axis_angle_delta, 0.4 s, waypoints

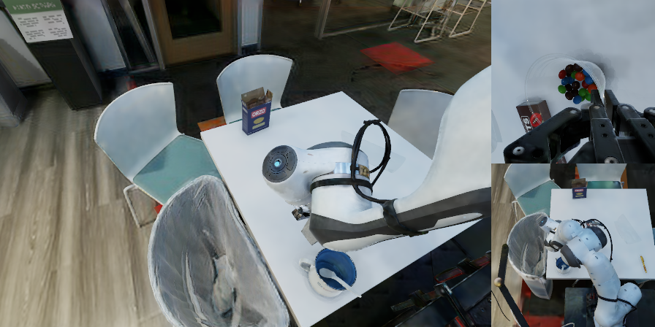R 503 210 75, 0 -53 -85, -1 85 -53, 9. Camera 286 562 672, 59 -29 -76, -43 -90 2

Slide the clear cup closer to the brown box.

position: 0.2 0.1 -0.2; rotation: 0.28 -0.67 0.68 0.4
